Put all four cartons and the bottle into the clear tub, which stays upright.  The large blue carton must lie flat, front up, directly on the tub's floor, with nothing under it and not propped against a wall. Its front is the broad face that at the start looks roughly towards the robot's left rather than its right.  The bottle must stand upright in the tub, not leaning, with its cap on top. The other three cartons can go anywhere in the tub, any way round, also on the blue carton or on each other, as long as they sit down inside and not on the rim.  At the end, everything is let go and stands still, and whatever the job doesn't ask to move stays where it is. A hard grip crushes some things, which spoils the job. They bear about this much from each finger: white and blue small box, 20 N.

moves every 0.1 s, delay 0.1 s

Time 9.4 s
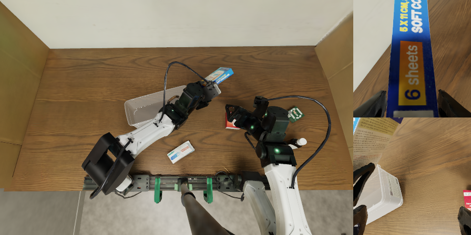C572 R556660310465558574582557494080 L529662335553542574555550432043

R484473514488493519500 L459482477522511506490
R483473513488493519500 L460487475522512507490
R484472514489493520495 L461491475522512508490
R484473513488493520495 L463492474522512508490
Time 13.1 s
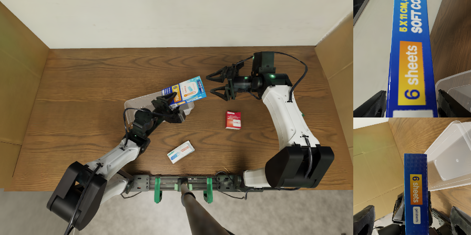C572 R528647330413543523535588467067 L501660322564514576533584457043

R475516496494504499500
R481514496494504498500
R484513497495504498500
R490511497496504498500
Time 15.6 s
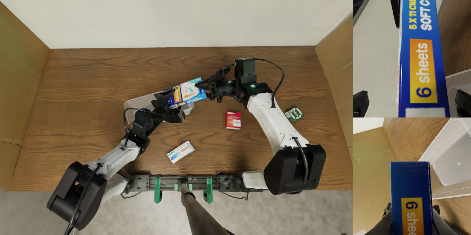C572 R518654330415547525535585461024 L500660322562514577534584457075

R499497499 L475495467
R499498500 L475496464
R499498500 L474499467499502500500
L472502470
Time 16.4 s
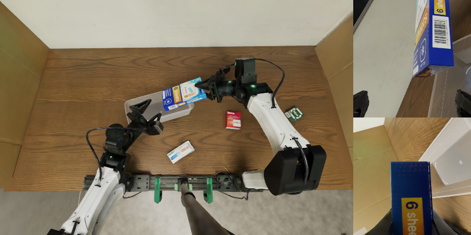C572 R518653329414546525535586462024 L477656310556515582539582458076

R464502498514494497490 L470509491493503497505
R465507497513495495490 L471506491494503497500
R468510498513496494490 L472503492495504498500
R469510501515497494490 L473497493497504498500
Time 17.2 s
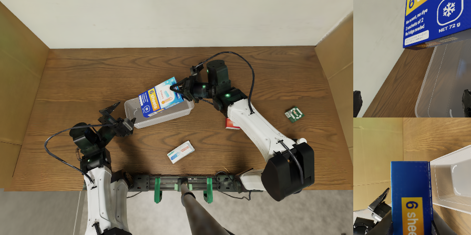C572 R492649324410539522540592500024 L448662308545528585552569450087

R479520510511500493490 L473493498501505500500
R492516513507503494490 L478492498502505501500
R500512515504504496490 L483490499504505502500
R501510515503504497490 L491490500505505503500
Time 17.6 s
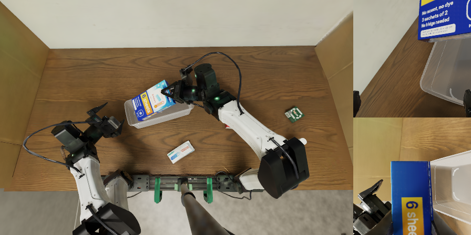C572 R485651323411540521543590510024 L436663307543533584557562446089

R501510513503503497490 L493492500504505502506
R501510513502503497490 L493493500503504501506
R501508511502503498490 L492494500502503501500
R501503508502502499490 L494494500503503501500
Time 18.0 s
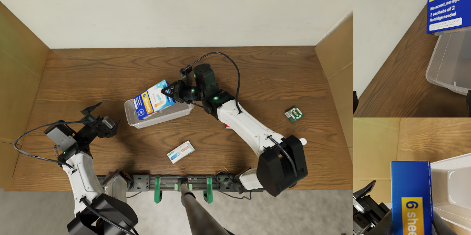C572 R485654325412542523545589510024 L432663307543534584556562446094

R500498505 L495494501503503501500
R500498502 L495494501502503500500
R499497501 L495494501502503500500
R499498501 L494494501502503500500
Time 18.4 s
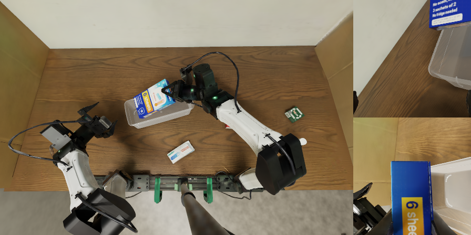C572 R485654326413542525546588511024 L428663307542535584557562445094

L498494501503503500500
L501494501504503500500
L503493500504503500500
L503494500503503500500
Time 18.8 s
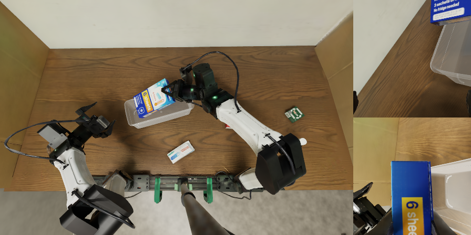C572 R485654326413542525546588511024 L427663307542535583557562445094

L503494500503503500500
L503494501503503500500
L502494501503503499500
L502496500
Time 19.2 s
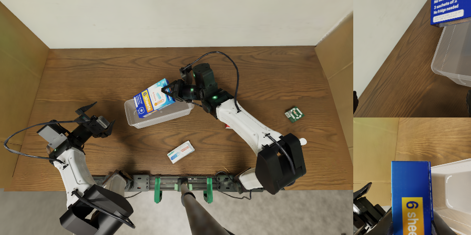C572 R485654326413542525546588511024 L427662307543534583555563446094

L501498500
hold
hold
hold
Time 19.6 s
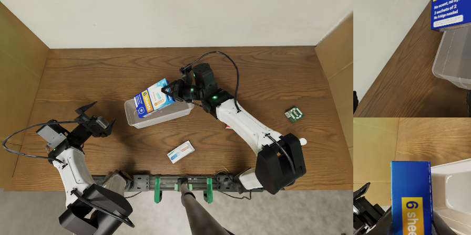C572 R485654326413542525546588511024 L428661307545532583555564446094

hold
R497502501500500499490
R493505502501500498490
R491508503501500497490
R490511503502499495490
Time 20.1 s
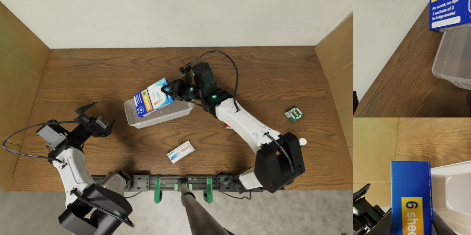C572 R484655327413542525546588511024 L428661307545532583555563446094

R489511503502499495490
R490511504502499495490
R494509502501500496490
R497507500501500496490
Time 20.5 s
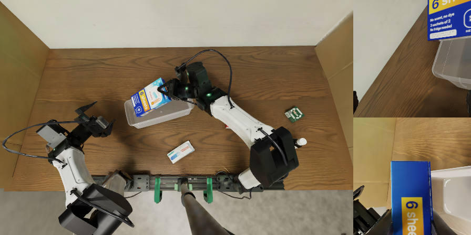C572 R480657329414545524549586514024 L428661307545532583555563446094

R500505498
R500503499
R500503498
R500503498
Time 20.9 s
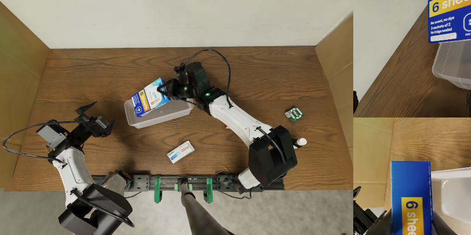C572 R480658329414546524550586514024 L428661307545532583555563446094

R500503498
hold
R499504499500500498490
R498507499501500497490
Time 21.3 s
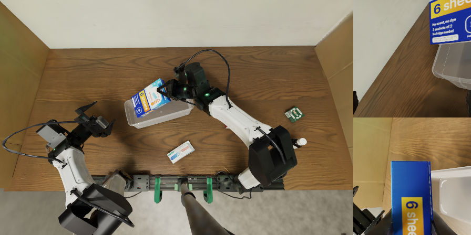C572 R480659329415547525551585514024 L428661307545532583555563446094

R497509499501500497490
R497510500502501496490
R497512500501501496490
R498512500501501495490
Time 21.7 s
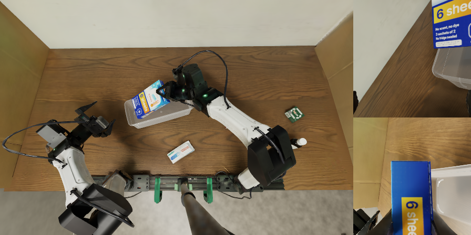C572 R479661328417550525554583516024 L428661307545532583555563446094

R499511500500500496490
R499510501501500496490
R498508501502500497490
R498506501501501497490
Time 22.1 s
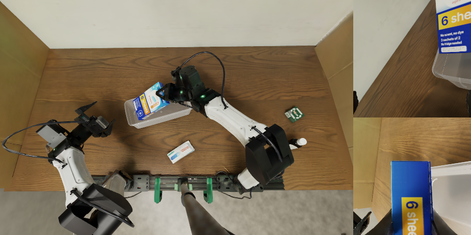C572 R479664327419553525557580516024 L428661307545532583555563446094

R499504500
R500503501
R500502502
R500502501
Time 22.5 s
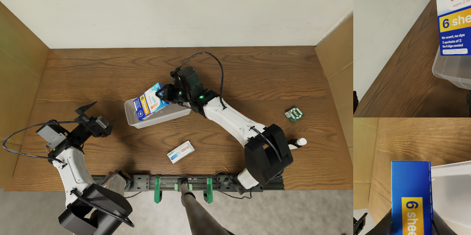C572 R478665327420554526559579517024 L428661307545532583555563446094

hold
hold
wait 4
R496508499502500496490
R492516498503500492490
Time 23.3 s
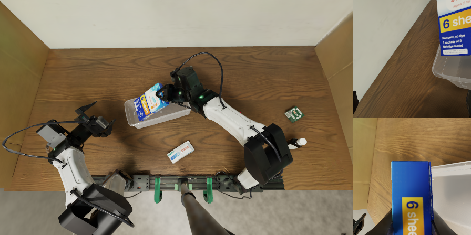C572 R478665328421555527560579516024 L428661307545532583555563446094

R489523498504500489490
R489525499505500487490
R491524501505501487490
R493522502506501487490
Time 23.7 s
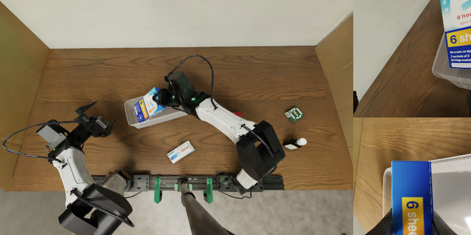C572 R474673326427563526568571519024 L428661307545532583555563446094

R495520503506501490490
R497518503505501491490
R500512503504502494490
R501505504503501497490
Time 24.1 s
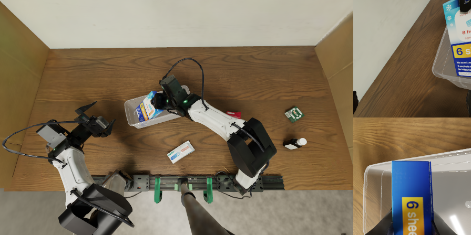C572 R471679325433569528574563522024 L428661307545532583555563446094

R503503503
R503504503
R501503503501501498519
R499502504501501498519
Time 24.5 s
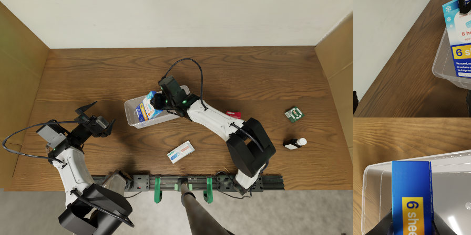C572 R471679325434569529575562523027 L428661307545532583555563446094

R498501504500501499531
R497501502499500499519
R497502501499500498527
R496501501499500499518
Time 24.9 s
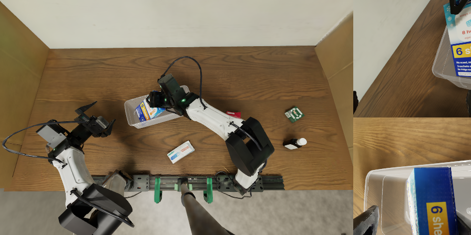C572 R470678327434569530575562523065 L428661307545532583555563446094

R497502501499500499524
R499504501499499499516
R504511502499499498507
R508517503
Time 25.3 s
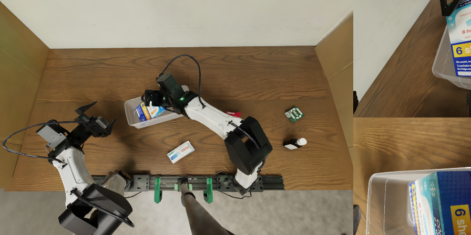C572 R469677328434569530575562524093 L428661307545532583555563446094

R511523504
R512528504499498499500
R517535503497498498500
R519542501496498497500
